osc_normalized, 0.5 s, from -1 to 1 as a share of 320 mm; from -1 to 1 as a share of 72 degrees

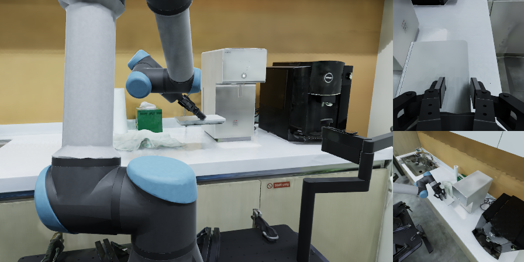R 552 -202 149, 5 -74 -67, -100 -2 -4, 31. Camera -484 56 326, 95 -23 -22, -23 -97 0

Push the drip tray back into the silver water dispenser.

[-0.007, -0.393, -0.220, 0.002, 0.002, -0.013, 1.00]
